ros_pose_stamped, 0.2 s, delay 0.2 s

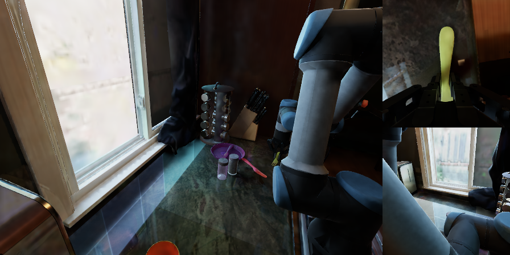R 187 -438 21, 0 0 -100, -99 14 0, 13. Camera 240 528 551, 39 -83 -40, -90 -43 1
pose: {position: {x: 0.1866, y: -0.4384, z: 0.0206}, orientation: {x: 0.655, y: -0.756, z: 0.001, w: 0.001}}
gripper: {position: 0.0132}

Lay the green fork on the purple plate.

pose: {position: {x: 0.1900, y: -0.4363, z: 0.0383}, orientation: {x: 0.647, y: -0.763, z: 0.000, w: 0.000}}
gripper: {position: 0.0000}
